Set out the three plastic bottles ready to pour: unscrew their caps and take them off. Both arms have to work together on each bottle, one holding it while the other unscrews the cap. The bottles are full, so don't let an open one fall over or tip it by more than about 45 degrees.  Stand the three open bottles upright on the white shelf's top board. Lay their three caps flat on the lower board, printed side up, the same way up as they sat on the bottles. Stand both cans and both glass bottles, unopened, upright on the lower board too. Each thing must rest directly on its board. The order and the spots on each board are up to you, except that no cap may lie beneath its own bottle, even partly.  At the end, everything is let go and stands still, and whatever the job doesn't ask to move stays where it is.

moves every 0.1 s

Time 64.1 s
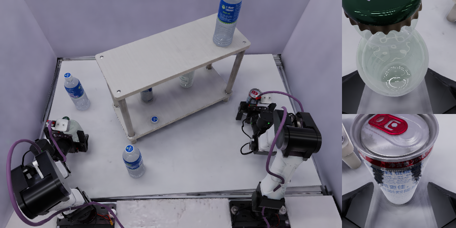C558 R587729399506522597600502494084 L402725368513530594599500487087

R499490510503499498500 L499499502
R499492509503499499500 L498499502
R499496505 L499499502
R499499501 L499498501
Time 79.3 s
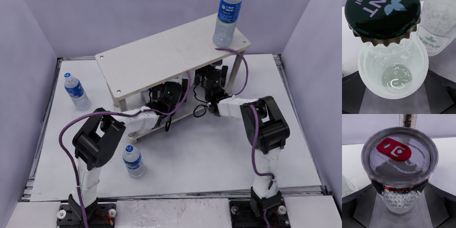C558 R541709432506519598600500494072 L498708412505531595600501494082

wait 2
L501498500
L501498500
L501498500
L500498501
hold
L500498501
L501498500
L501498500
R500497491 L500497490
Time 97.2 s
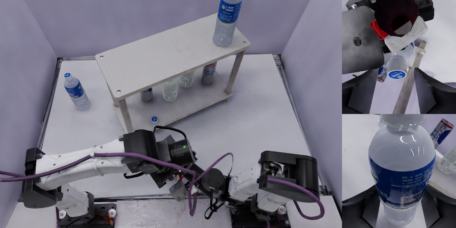C558 R496704336424495564560458568056 L493681325520592535422536450056

L496502502
L497501501
hold
hold
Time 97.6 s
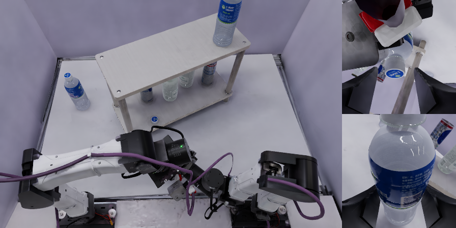C558 R496704336424495564560458568056 L492681325520591535422537450056

hold
L500501500500500500460
L500501500500500500460
L500500500500500500460
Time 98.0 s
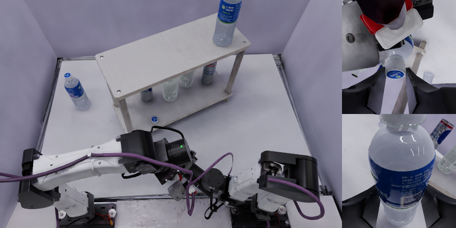C558 R496704336424495564560458568056 L492681326521591536422537450029

L500500500500500500472
L500500500500500500472
L500500500500500500472
L500500500495479492490
L500500500490458484490
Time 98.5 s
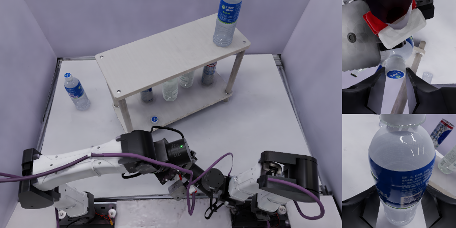C558 R496704336423495564560458568056 L492681325521591535426538445029

L500500500485439476490
L501500500482428472490
L501500499481423471490
L501500498481421471490
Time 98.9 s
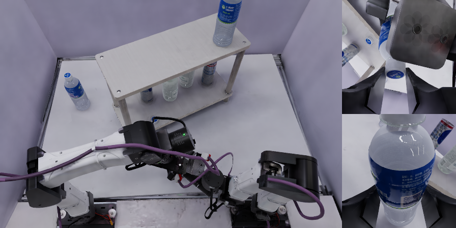C558 R496704337424496564560458568056 L492681326522591534483538409029

L501500498481421471490
L501500497481420471490
L501500497481420471490
L502499497481420471490
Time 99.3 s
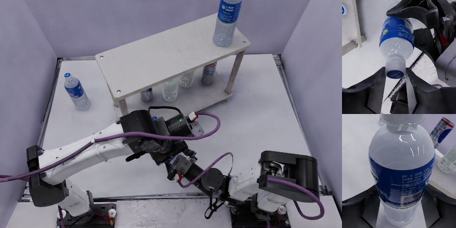C558 R496705337424497565560458568056 L491682326522591534557516419029

L502498497481420471490
R499497499 L503499497481420470490
R499497499 L502496496486441478490
R499497499 L501492494491463486490
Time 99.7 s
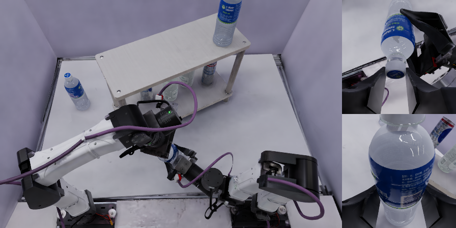C558 R496705337424496565560458568056 L491681326522591535595488471029

R499497499 L499483492495481494490
L496476489497489497490
L496477491498493498490
L497487493498496500490
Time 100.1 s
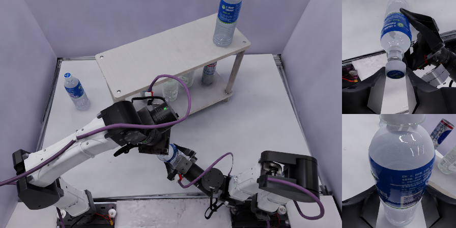C558 R496704337424495564560458568056 L490675325523591535597482483029

L497497495498497502490
L499499496
L501498497
L502498498
